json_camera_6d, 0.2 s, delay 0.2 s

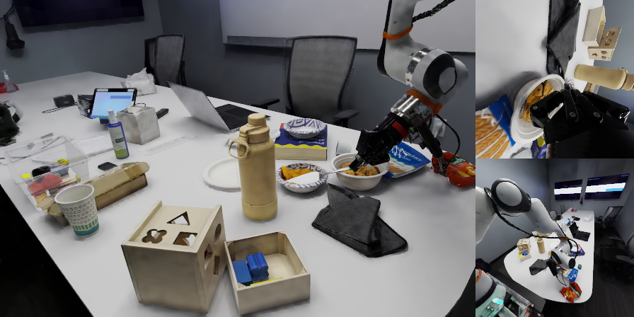R 312 20 846, -69 71 12, -66 -55 -51, 4. Camera 491, -9 -90 -43
{"arm": {"position": [0.312, 0.020, 0.846], "rotation": [0.296, 0.431, -0.852, -0.660, -0.552, -0.509], "gripper": 0.004}}

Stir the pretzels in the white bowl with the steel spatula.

{"arm": {"position": [0.313, 0.020, 0.845], "rotation": [0.303, 0.428, -0.851, -0.653, -0.558, -0.513], "gripper": 0.000}}
